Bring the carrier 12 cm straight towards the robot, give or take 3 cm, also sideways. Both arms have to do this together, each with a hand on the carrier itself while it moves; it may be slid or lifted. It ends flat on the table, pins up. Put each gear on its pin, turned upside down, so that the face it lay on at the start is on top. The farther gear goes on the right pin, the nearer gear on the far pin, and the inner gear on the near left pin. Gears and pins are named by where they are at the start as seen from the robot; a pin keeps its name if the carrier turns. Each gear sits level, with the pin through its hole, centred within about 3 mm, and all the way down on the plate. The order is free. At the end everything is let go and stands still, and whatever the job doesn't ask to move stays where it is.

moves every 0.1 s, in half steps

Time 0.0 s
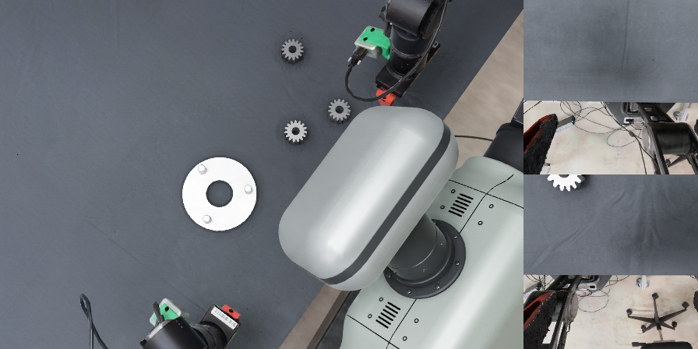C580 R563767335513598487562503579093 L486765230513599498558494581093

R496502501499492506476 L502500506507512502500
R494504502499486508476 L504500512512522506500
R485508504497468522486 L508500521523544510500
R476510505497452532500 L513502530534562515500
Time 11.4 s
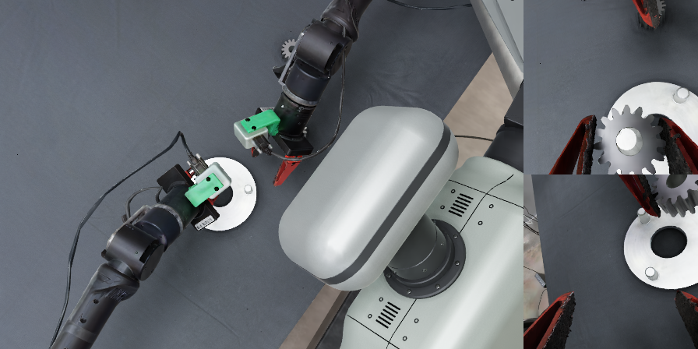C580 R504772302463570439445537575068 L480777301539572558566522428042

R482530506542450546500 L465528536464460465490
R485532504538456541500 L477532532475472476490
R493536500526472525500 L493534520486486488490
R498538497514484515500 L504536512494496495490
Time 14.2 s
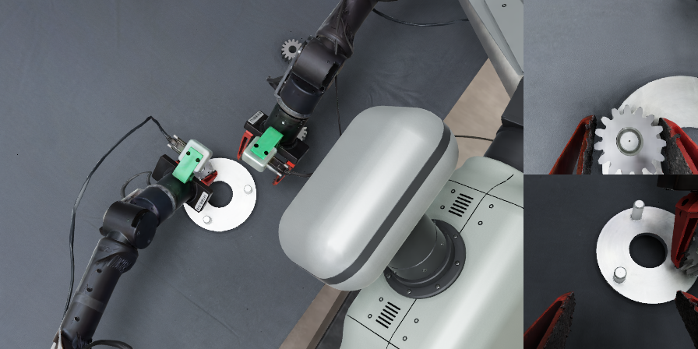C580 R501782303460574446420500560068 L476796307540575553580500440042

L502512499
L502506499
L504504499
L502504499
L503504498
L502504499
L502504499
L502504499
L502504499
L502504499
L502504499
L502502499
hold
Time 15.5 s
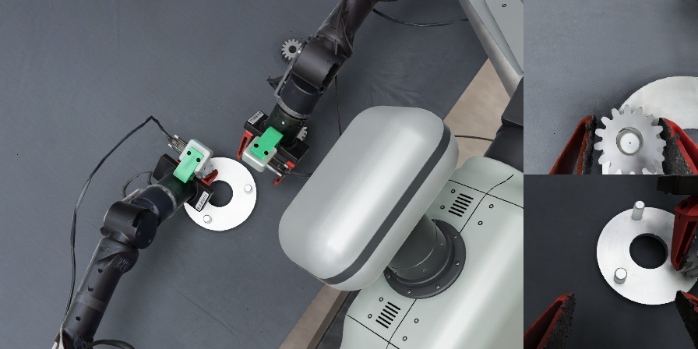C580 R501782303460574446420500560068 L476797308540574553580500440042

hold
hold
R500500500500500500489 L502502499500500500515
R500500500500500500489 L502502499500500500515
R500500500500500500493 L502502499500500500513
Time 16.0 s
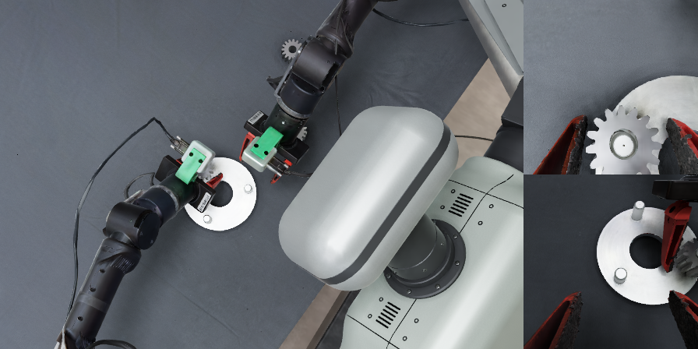C580 R501782303460574446420500560058 L478798308541574553580499439055

L494494502
L491492502
L494494502
L494494502
L493484498
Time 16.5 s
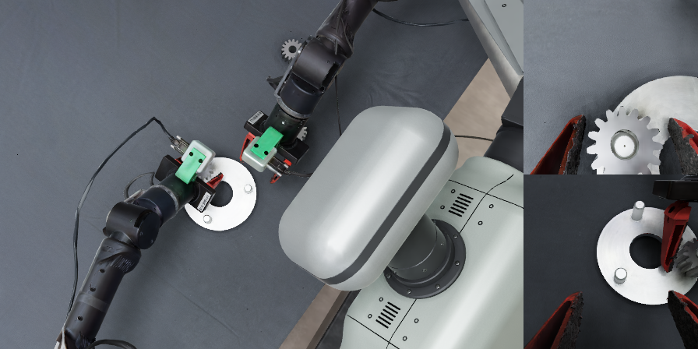C580 R501782303460574446420500560057 L477797308541574553579500439056

L494476495
L492462479
L488452464
L489460438
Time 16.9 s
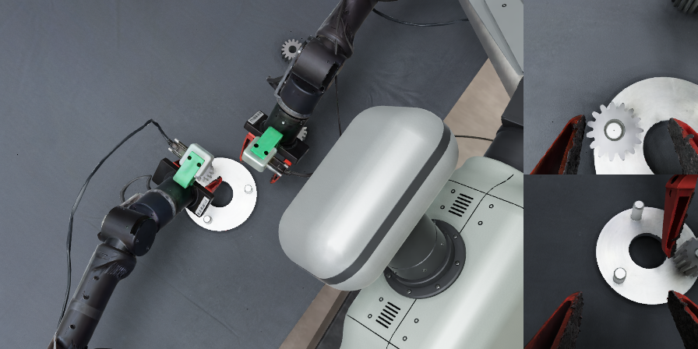C580 R501782303460574446420500560057 L478790304541574553579501438056

L492476419
R494510492 L494494405
R488522484 L494502399
R482540469 L502518419
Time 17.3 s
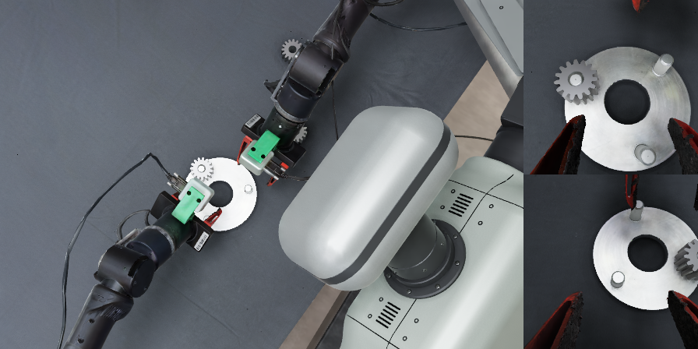C580 R499785302459574447420499560057 L478787288540574553579501438056

R476552461 L503530440
R481552464 L507542472
R486546471 L515546494
R491534484 L514538502
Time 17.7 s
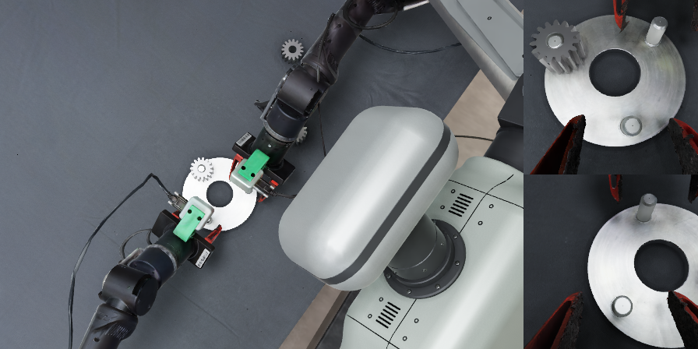C580 R495795296460574446420500560057 L477794283539575553580501440056

R494522489 L515528504
R498510494 L512514503
R499502496 L508508501
L506504501
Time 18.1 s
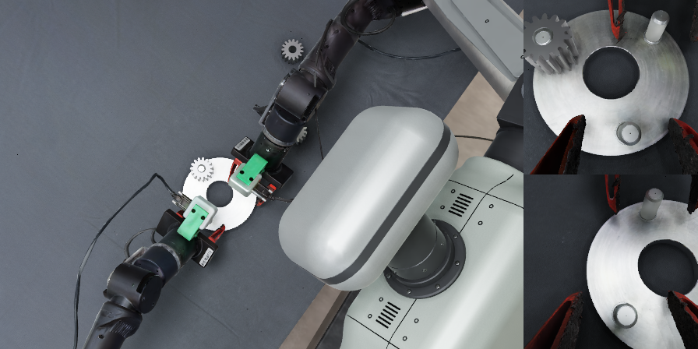C580 R495797295460574446420500560057 L479796284540575553580500440056

L504504499
L504504499
L504502499
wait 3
R500500500500500500460 L503500500500500500460
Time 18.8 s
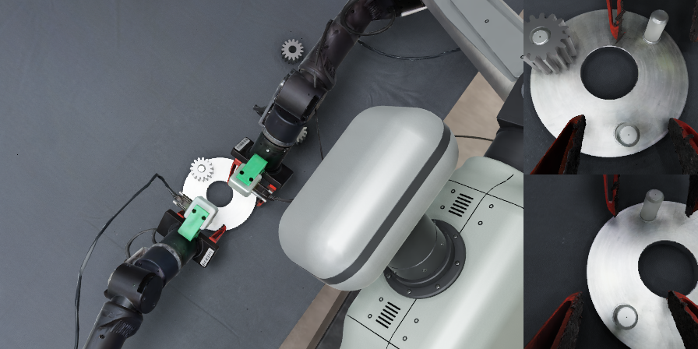C580 R495797295460574446420500560050 L479797284540575553580500440049

R500500503502500499460 L500500500500500500460
R501500502502500499460 L500500500500500500460
R500500500500500500477 L500500500500500500477
R498500501500500500487 L500500500500500500487
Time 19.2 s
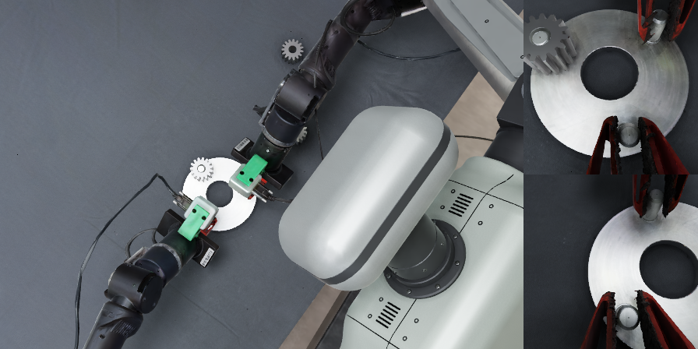C580 R495797295460574446420500560015 L479797284540575553580501440014

R498500501500500500487 L500500500500500500487
R500500500500500500487 L500500500500500500487
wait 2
R502500499 L502500499
R503500498 L503500498
R516500488 L516500488
R527500480 L528502477
R550500463 L553502460
R565502454 L564502449
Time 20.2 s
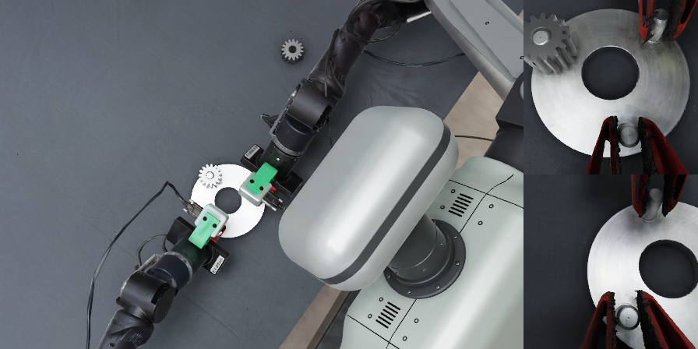C580 R500797291459575447420499560015 L485797279539575554580501440014

R575502446 L574502442
R578500444 L577502440
R572500449 L571502444
R564502452 L564502449
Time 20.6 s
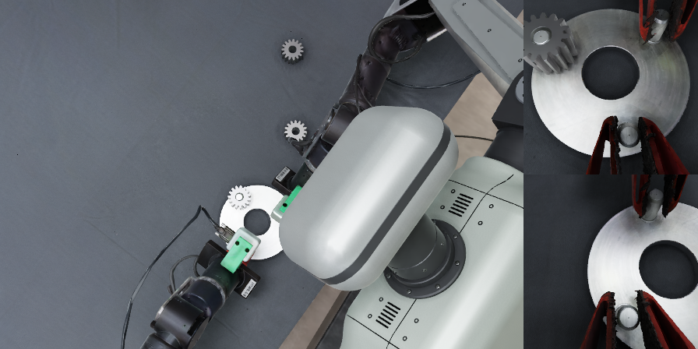C580 R513797281459574447420499560015 L498797270539575554580501440014

R545500466 L545502464
R533502478 L534502475
R517502490 L516502485
R509502496 L510500493
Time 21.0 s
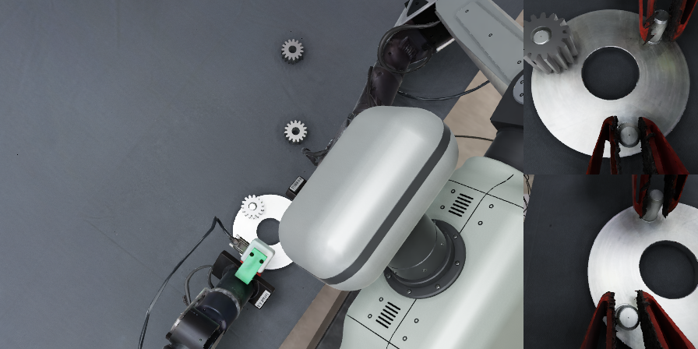C580 R518797277459574446420500560015 L502797266539574554580501440014

R506502498 L506500495
R506502498 L505500496
R504502499 L505500496
R504502499 L503500498
R502500499 L503500498
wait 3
R500500500500500500540 L502500499500500500540
R500500500500500500540 L502500499500500500540
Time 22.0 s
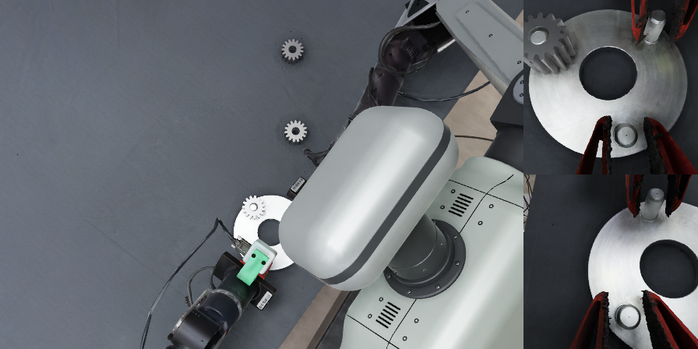C580 R519797277459574446420500560032 L503797266540574554580500440032

R500500500500500500540 L497500500500500500540
R498500501500500500526 L496500501500500500526
R498500501500500500512 L495500504500500500512
L497500502501500502505
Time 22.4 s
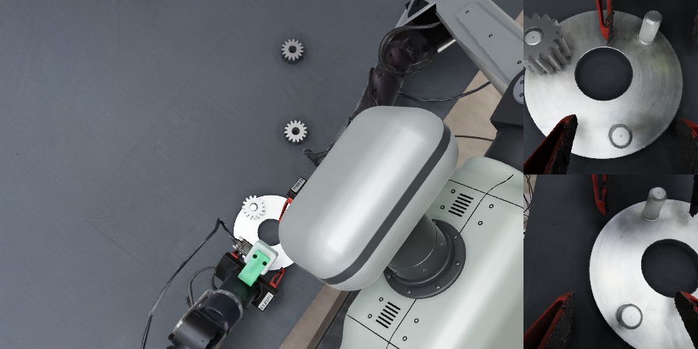C580 R519797277460574446420500560067 L504797265541574553580500440067

hold
hold
hold
R501488504 L496488498
R504478505 L494476495
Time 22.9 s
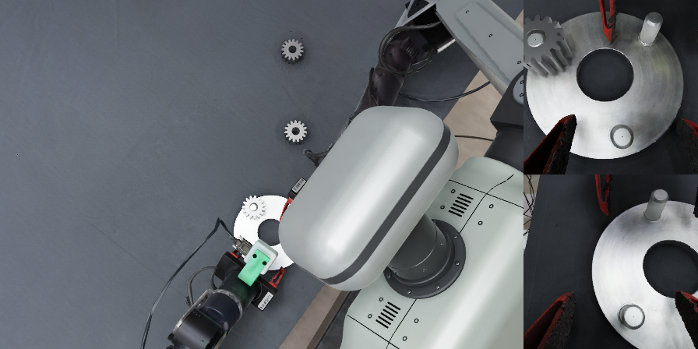C580 R519796277460574446420501560068 L504796266541574553579500439068

R505460526 L488452494508508507500
R506450548 L482436493514514515500
R502458589 L481430504530530533500
R498472614 L481432514540544547500
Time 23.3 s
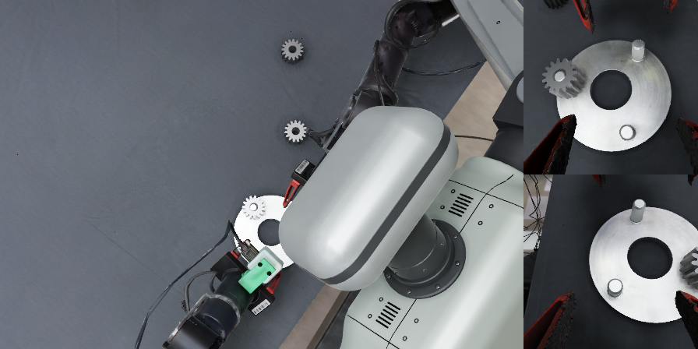C580 R521787286461573444419501558068 L503784266539572558566522428068

R496484641506504501500 L486436521547550552500
R494490649504506499500 L488436524550554553500
R493490650504508499500 L490442523550554553500
R492490649504508499500 L488448524550554553500
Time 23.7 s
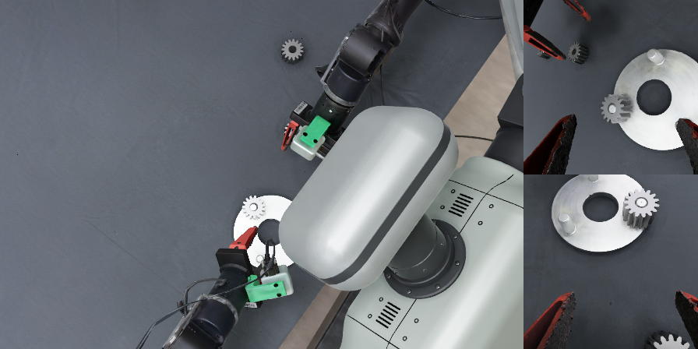C580 R520784311461573444418501557068 L501773270538564567516566427068

R493492640503506500500 L488460521550554553500
R494496635503506500500 L488470521550552550500
R495504626502508499500 L487480520547552550500
R494508619502508499500 L489482518547552550500
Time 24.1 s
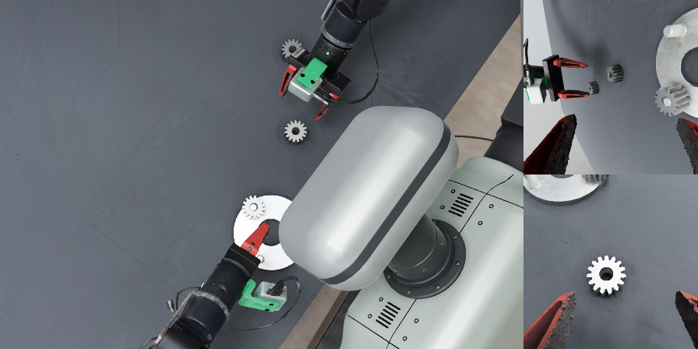C580 R519785335461574445419500558068 L501766274545554571461584462068

R495510614 L490480520547550550500
R494508612 L490480520545548546500
R496508608 L492484516532536533500
R496508605 L491488514521522522500
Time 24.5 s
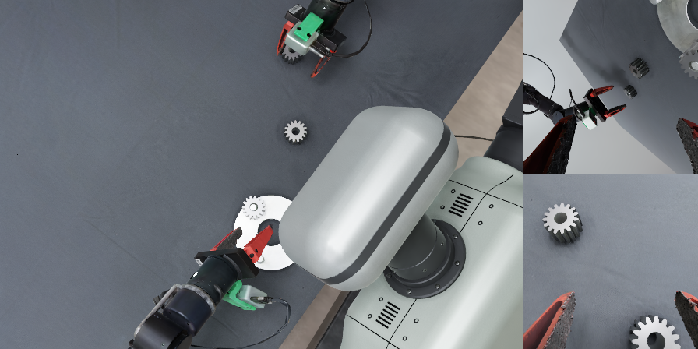C580 R518787356460574445419500559068 L500763276552548570431572502068

R499506578 L497492510511510512500
R495504554 L498496507
R497500522
R496498508
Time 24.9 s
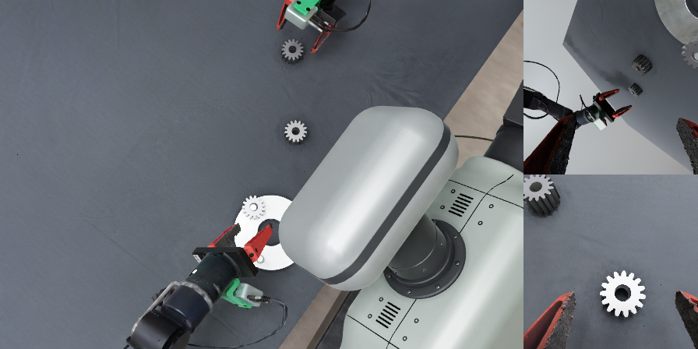C580 R519788366459574447421500561068 L499763277553548570429570505068

R497498500
R497498500
R497496500
R497498500
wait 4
R495512494
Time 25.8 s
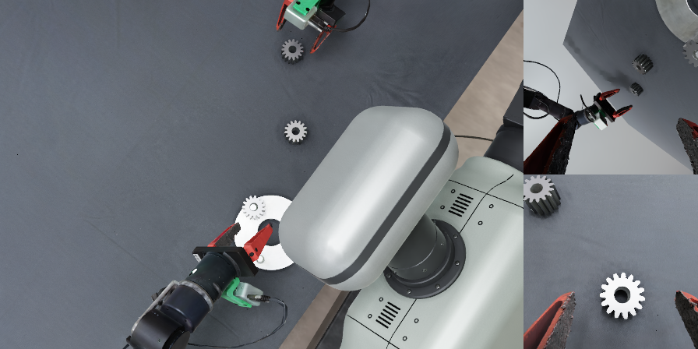C580 R518787365460574447420500560068 L499763277553548570429570506068

R490526487
R487548482
R490568480
R496556485
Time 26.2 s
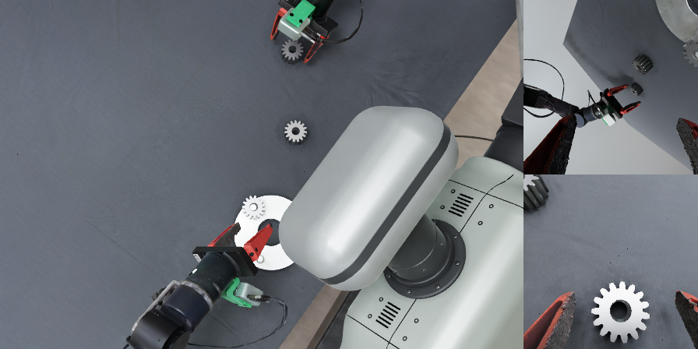C580 R516795363460574446420500560068 L499763277553548570429570506068

R501538492
R501518502
R503510500
R502506499
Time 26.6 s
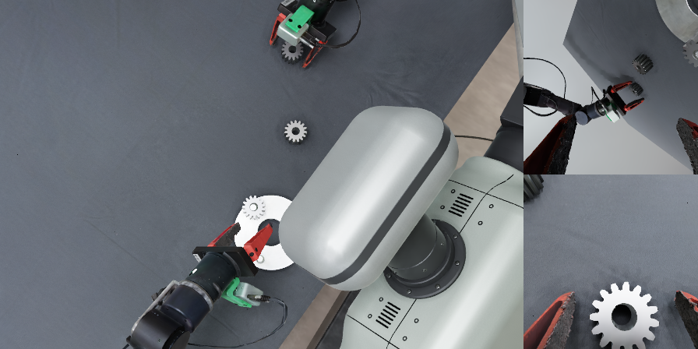C580 R515798363460574446420500560068 L499763277553548570429570506068

R502506499
R502506499
R503506500
R503504500
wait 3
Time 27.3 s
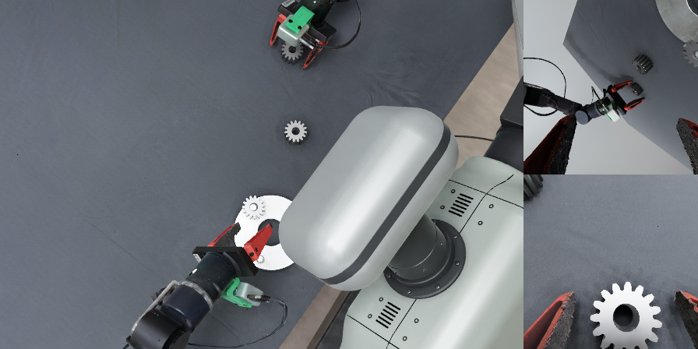C580 R516799362460574446420500560068 L499763277553548570429570506068

R500500500500500500460
R500500500500500500460
R500500500500500500460
R500500500500500500460
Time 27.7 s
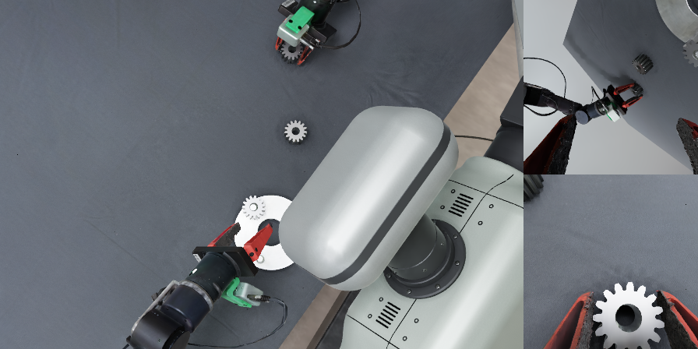C580 R516799362460574446420500560042 L499763277553548570429570506068

R500500500500500500460
R500500500500500500460
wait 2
R500486500
R500472500
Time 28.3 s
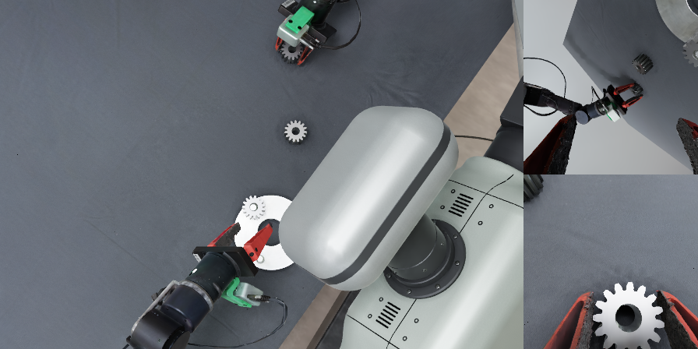C580 R516799362460574446420500560042 L499763277553548570429570506068

R498446484492508493490
R491422472488516487490
R484420435475530474490
R481430404463542460490
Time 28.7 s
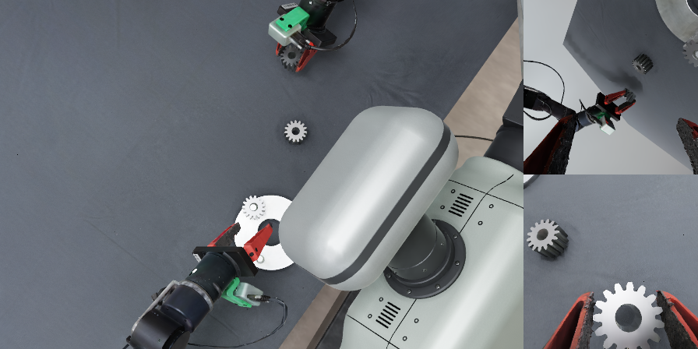C580 R515787352463573443436525573042 L499763277553548570429570506068

R481436382455546456490
R476438375455548456490
R474442375454550455490
R475448376452550456490
